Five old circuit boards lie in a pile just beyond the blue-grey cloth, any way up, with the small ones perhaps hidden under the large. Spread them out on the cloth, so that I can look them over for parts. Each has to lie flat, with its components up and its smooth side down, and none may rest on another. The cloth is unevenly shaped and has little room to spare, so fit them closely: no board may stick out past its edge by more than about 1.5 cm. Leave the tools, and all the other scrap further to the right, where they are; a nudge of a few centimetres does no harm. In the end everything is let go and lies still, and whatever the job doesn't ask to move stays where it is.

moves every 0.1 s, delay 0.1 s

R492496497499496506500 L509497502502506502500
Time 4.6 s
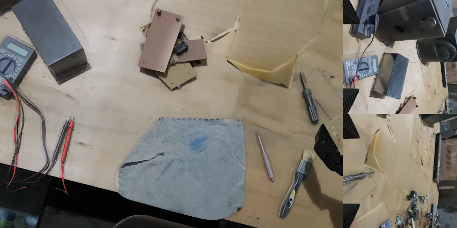C578 R611676283495560580600503504108e578660163 L416679303548559565581498442108e421656188

R484493494498491513500 L519495505505512504500
R482487493498488517500 L530493507508520507500
R479486492497487520500 L536492508509524509500e471488510
R478485491497487521495 L538490509509526509500e467487516
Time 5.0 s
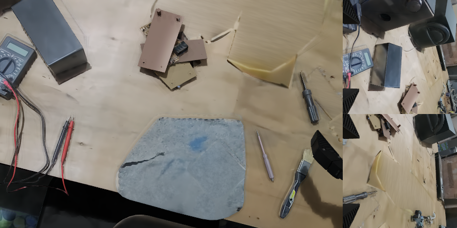C578 R602673280471559575595524518108e585660166 L425676306557557559567509427108e417656191

R478486492498486521495e530492509 L538492507508526509500
R478488492497486521494e529490506 L538492509509525509494
R479491490496486521495 L539491510510525509494
R477492490497486521495 L539493510510526509493
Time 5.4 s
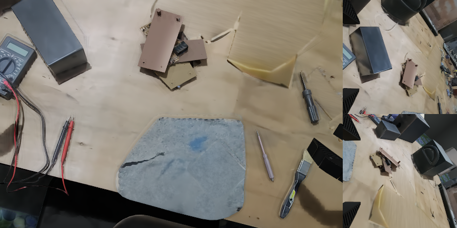C578 R591668276439548563577553535103e596658171 L440672309568559544534527410106e405652200

R474494490497485522500 L539494510510526509500
R473495490496485522500 L538497510510526509500
R474497491496485522500 L538498510509526509500
R474498491497485522500e519490506 L538501510509526509500
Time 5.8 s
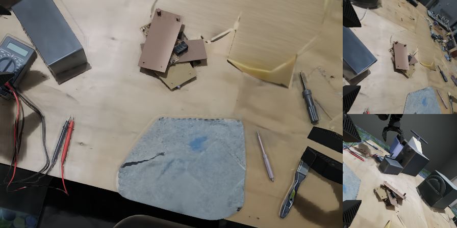C578 R580665271415527545548575546099e603655174 L456669313573564526496543410100e397649217

R473499490496485522500e520489506 L538503510510526509500
R480502491496488517495 L538506510510525509500
R484501494497490513495 L538507511510525509500
R491500497498495507500 L539509510510526509494
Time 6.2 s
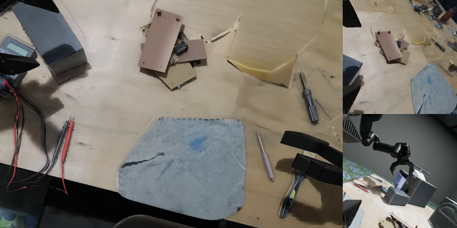C578 R571664268404503527517586549097e608652176 L471671317570571509458551425100e394644239

R497501500e509492499 L538511511510526509494
Re510491496 L538514511510526509493
R501502499 L540515512510526509500
L540517512510526509500
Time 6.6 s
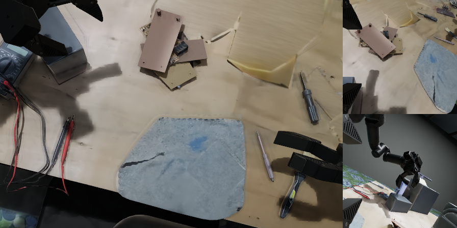C578 R569664267403500525512587549094e611650177 L486677320561579495428552454094e404642261

L540517513510525508500e548491548
L539518513510525509500e548484546
Re507493497 L537519513510525510500
Re508492497 L538520511509525509495
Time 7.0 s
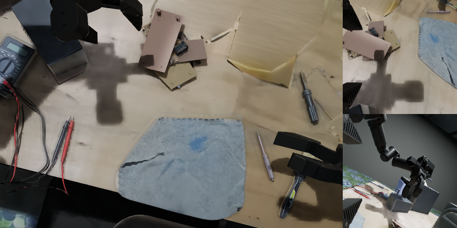C578 R569664267403500524512587548094e611650177 L501685325547588487412546491093e424640280

R501502499 L536520512509525509495
L527514510507519508495e549471525
L520508508505513505500e534472518
L505505507504506504500
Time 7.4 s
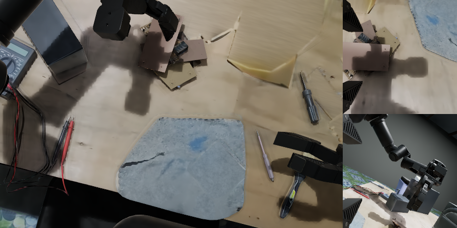C578 R569664267403500524512587548094e613648176 L515692328533593485410536524088e446633291

L502502501
hold
hold
hold
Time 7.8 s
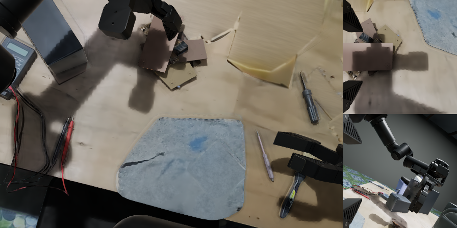C578 R569664267403500524512587548094e613648176 L516692329531594486410533527087e450630293

L506505514505498501500
L513510528510497501500
L521512531512496500500
L520515531511496500500
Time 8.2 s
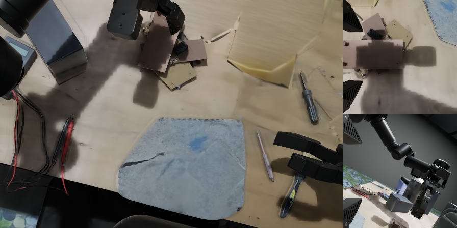C578 R569664267403500524512587548094e613648176 L518696336528596496408528528087e453629293

L518524517506498500500
L513529506
L508529501
L506524501
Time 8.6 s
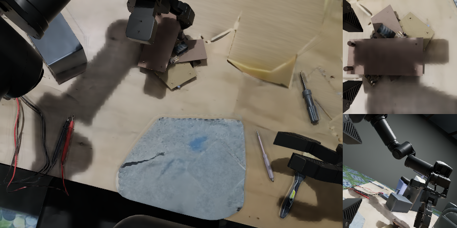C578 R569664267403500524512587548094e613648176 L525707343529596504408526528087e460628293

L504513502
L501505501
L500500502500500500460
L501500501500500500460
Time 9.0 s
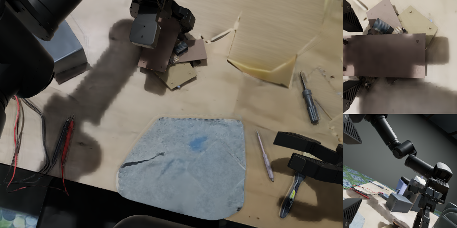C578 R569664267403500524512587548094e613648176 L526712343528596504407526528084e463627293

L501499500500500500460
L501501498500500500460
L501501499500500499460
L501500499500500499460
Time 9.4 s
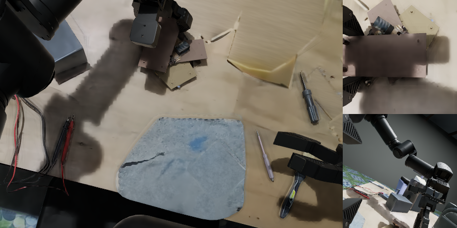C578 R569664267403500524512587548094e613648176 L526711343528596505407526528073e463627293

L500491499
L500483498
L501469498e487496504
L502461496e485496504
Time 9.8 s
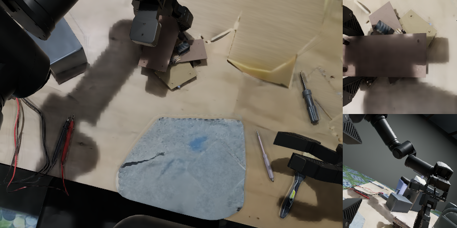C578 R569664267403500524512587548094e613648176 L526707342528596504407526527073e461627293

L500465499
L502471499
L501483500
L501493502
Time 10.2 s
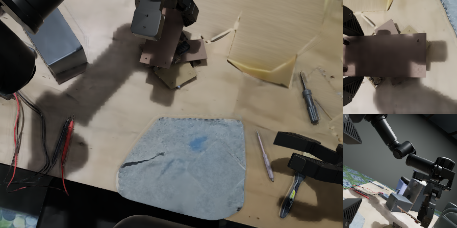C578 R569664267403500524512587548094e613648176 L526695341528596504408526528073e457627294

L500498501
L500498501
L500498501
L500498501
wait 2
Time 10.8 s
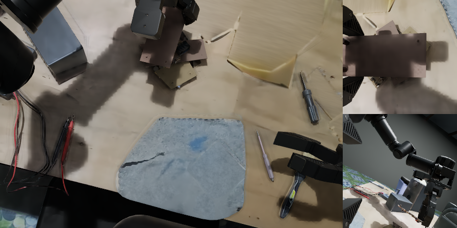C578 R569664267403500524512587548094e613648176 L527694341528596505408526528073e455627294

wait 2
L502491489500502492490
L504481478500504484490
L503476469500506478490
L507472462501508474490
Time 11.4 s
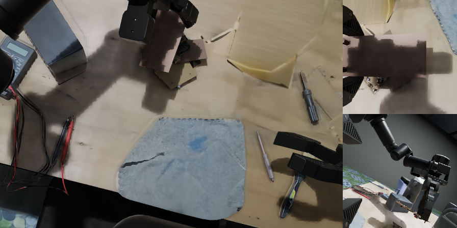C578 R569664267403500524512587548094e613648176 L528689336543590504414540531073e446632291

L506473460501508472490
L505475459501508472490
Re504495498 L503478460500507473490
Re505495498 L503479460500507473490
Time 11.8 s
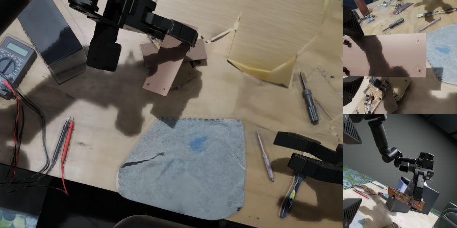C578 R569664267403500525512587548094e613648176 L531678320575566498440569540073e429643280

R487502502 L503481460501507474490
R474502506 L503482460501507473490
R460500510 L503483460500507473490
R453500512 L503484459499507473490
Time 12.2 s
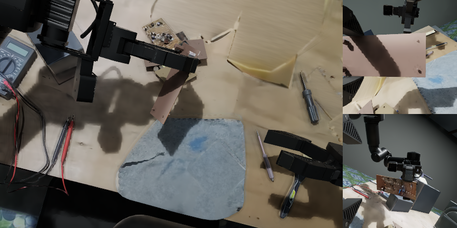C578 R563665269403501525513587547094e611650177 L533669305594533490475585546073e422654265

R449499512 L503484460500507473490
R450499512 L503485460500507474490e492514462
R460498510e488509508 L503488468499505479490e492507473
R469497507e495504505 L502493473499505485490
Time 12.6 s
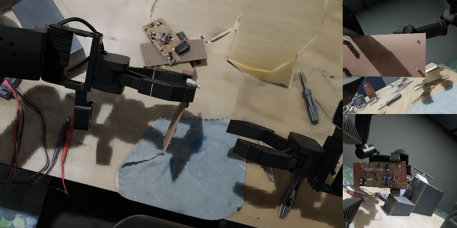C578 R544667274403501525513587548094e601658180 L534662290598496481513587547073e421662250

R485500503 L502498485500503493490
R494498501 L502500494
R500498501 L501500498
hold
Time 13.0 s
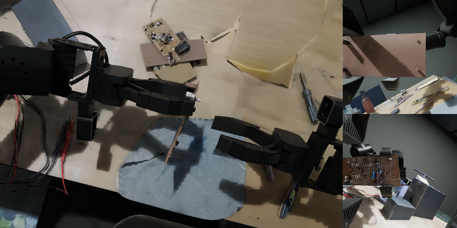C578 R539667275403500524512587548094e600659181 L535661285597487478523585547073e420663246

hold
hold
hold
hold
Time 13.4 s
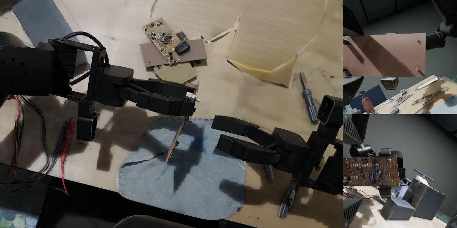C578 R539666275403500524512587548094e600659181 L535661285597487478523585547073e420663246

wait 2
R487499504501500499500
R474499508
R467496508
R469497507e491506509
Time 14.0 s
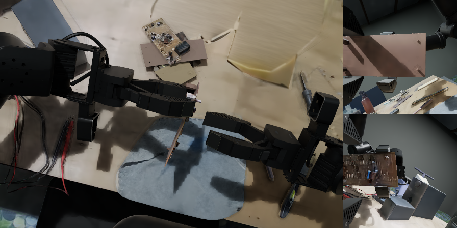C578 R533667277403501525514586548094e597660183 L535661285597486478523585547073e420663246

R476497505e497502506
R483499503
R492499502501499500460
R497498500501499500460
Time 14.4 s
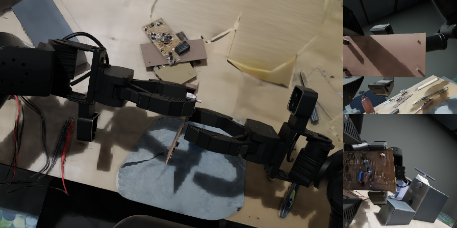C578 R524666279403501524513586549092e595662185 L535661285597486478523585547073e420663246

R500500500500500500460
R500500500500500500460
R500500500500500500460
R500500500500500500460
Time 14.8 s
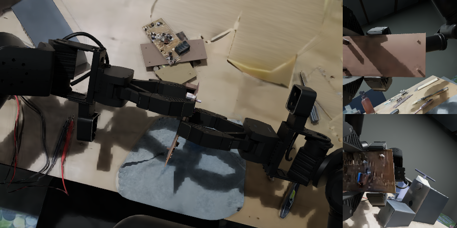C578 R524666279403500524513586549070e595662185 L535661285597486478523585547073e420663246

R500500500500500500460
hold
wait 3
L500500500499500500518
L500500500499500500518
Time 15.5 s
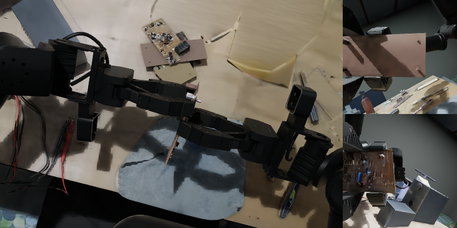C578 R524666279403500524513586549070e595662185 L535661285597486478523585547073e420663246

L500500500500500500516
L499501501500500500508
hold
hold
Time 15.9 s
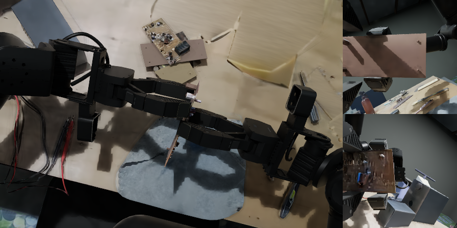C578 R524666279403500524513586549070e595662185 L535661285596486478523585546090e419662246

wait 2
L484500504
L467500508
R509499495501498496490 L452499515493498503500
R518499490501497493490 L446497518486496505500
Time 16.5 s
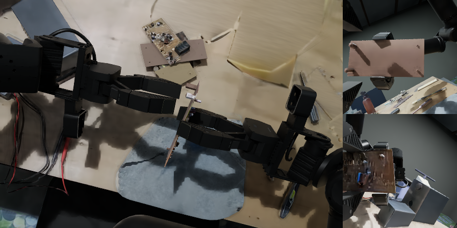C578 R524666279403501523513586549070e596662186 L526660286596485478523586544090e414660246

R512496487504494484490e533483507 L454496521480494507500
R499495485505490478490e535482519 L465495519475493508500
R493497482506488475490 L472495517473493508500e472475504
R492502483506488475490 L473497516472494509500e466466505
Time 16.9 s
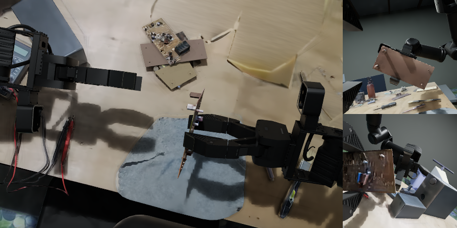C578 R527666273404524515528579555070e606656190 L510656293599488489514598517090e404652246

R492507484506488476490e518487537 L476501514472494510500
R492511485506488476490e520483541 L477500513472494510500
R493518483505488475490 L477500511472495509500
R492519483505487475490 L477500510472495509500
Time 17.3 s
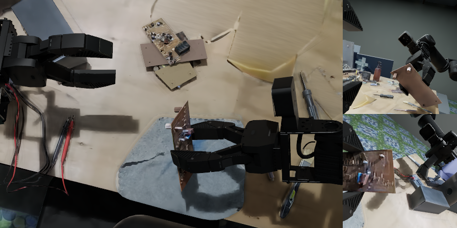C578 R524671267417556504544561565070e613651205 L499653300600497501503597477090e391637248

R492523483504487475490e523463549 L477502509472495510500
R493526483504488475490e519458552 L478502509472495510500
R496529482504488474490 L478505509472495509500
R495528481504487474490 L478507508472495509500
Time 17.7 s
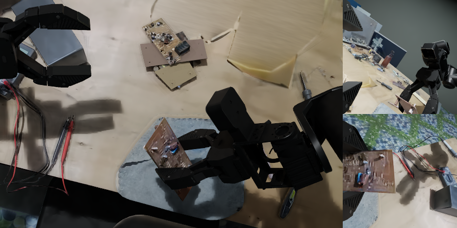C578 R521681260442581497551539576070e617639224 L490652306599511508496580440090e383617250

R493528482504487475490 L477510508472495509500
R493529482504487475490e469473559 L477511508472495509500
R494531482504487475490e459475556 L477519509472495509500
R497532483505487474490 L477524509472495509500
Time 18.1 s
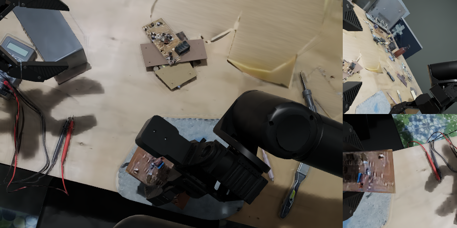C578 R518692254474596496548516586070e608630245 L480654311596526509495549413090e381602253

R498534486503490480490 L477533510472494508500
R498536490502493487490 L477539511473494508500
R500534496501498493490e481501508 L481533510478495506500e499520496
R500530496e492503502 L485523510483496505500
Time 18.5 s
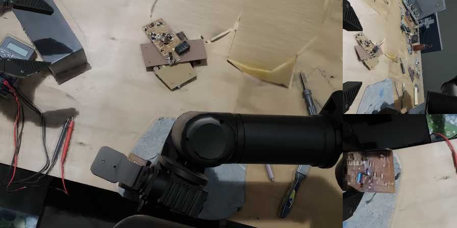C578 R517706249498600499540502592070e592628257 L471668315592539503498511401090e381602253

R502521502 L493510507492497503500
R501515499 L499500505
R500507498 L501498501e500503499
R501503499 L501499499
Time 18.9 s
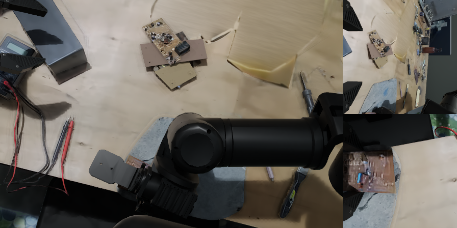C578 R517713249499600499540501592070e590630257 L468672317590543502502500400090e381606252

R501501500500499500514
R500501500500500500511
R500500499500500500509 L502498500
hold
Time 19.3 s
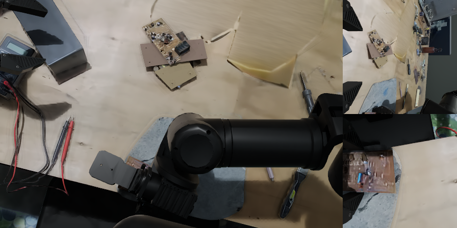C578 R517714249499600499539501592078e590630257 L468673317590543502502500400090e381606252

hold
hold
hold
hold
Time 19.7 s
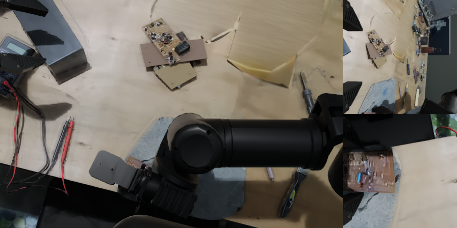C578 R517714249499600499539501592079e590630257 L468672317591542502502500400090e381605252

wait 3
R500489500 L507501503496493500500
R500478500 L514503506493486500500
R502462505501501501500 L520506503489481501500
R505451507503502502500 L524508503487478501500
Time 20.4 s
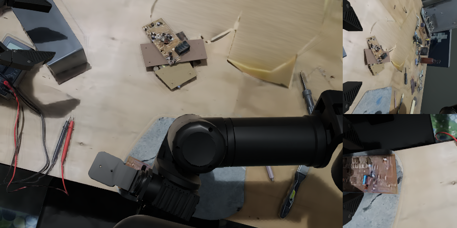C578 R518708248500600498539502592079e592627258 L472672320590542513517494402090e381599254

R520454518509508507500e543462494 L526508501485477502500
R534461525512514511500e567469471 L526507502485477502500
R546467530515517513500 L527504503486478502500
R546470529515518514500 L528503505486478502500
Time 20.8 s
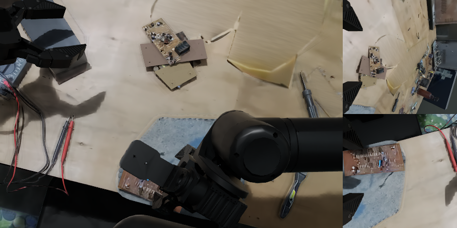C578 R527691255489599511552497586079e609615251 L481676324580550534550476417090e383593256

R548472527514518514500 L529502506486478503495
R548471528515519514500 L527503506486479503495
R531482517509512508500 L519497504492489501500
R532484516508510507500 L520494510491486500500
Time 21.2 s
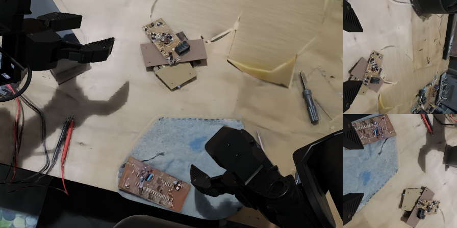C578 R544680265476591533571494570079e634608220 L490680325565562544573465441087e382609252

R539479524511512510500 L523498514488480503500e528569506
R554476529511514509500 L531502508484481504500
R554478527509511507500 L529502510483482504500
R555481529506506505500 L527504512482482505500
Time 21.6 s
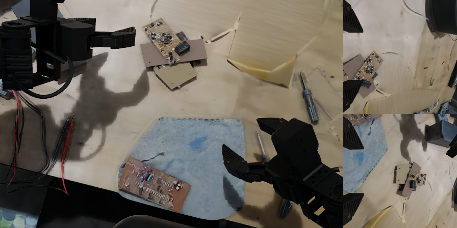C578 R559672275469582548581497558079e640598194 L498682328548575545588461471086e393636253

R556484529504503503500 L526507510481482506500
R558486533501499500500 L525508510481483506500
R557489532498495498500 L524510509479483506500
R558491534496490495500 L523511509478484507495
